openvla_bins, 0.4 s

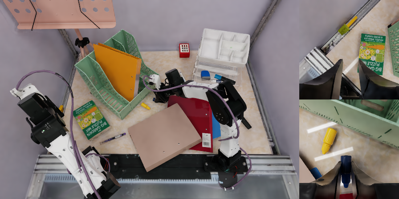R 36 -3 1030, -75 19 64, 29 -77 57, 20. L -397 59 734, -54 -21 81, 72 -62 32, 30. Camera 937, -4 -50 -87

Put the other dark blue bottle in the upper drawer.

150 93 86 139 137 134 13 128 128 128 128 128 128 82
